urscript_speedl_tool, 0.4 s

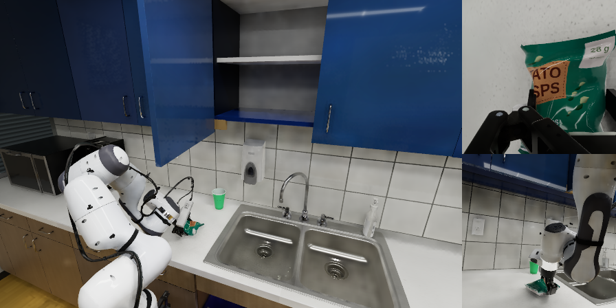R -232 793 1064, 41 82 41, -24 53 -82, 73. Camera 824, 0 32 95, 100 0 0

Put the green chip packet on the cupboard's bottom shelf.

speedl(in_tool([0.022, -0.050, -0.083, -0.01, 0.00, -0.01]), a=5)
rq_move(41)
